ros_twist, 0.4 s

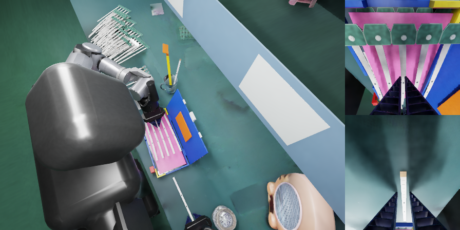R 178 -321 13, 1 30 -95, -100 4 0, 25. L 229 157 76, 3 -30 -95, 100 -8 5, 9. Camera 142 -192 969, 19 37 -91, 89 -46 0

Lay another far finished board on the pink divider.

right_twist: {linear: {x: 0.000, y: 0.000, z: 0.000}, angular: {x: 0.00, y: 0.00, z: 0.00}}
right_gripper: {position: 0.026}
left_twist: {linear: {x: 0.000, y: 0.000, z: -0.002}, angular: {x: 0.00, y: 0.00, z: 0.00}}
left_gripper: {position: 0.000}
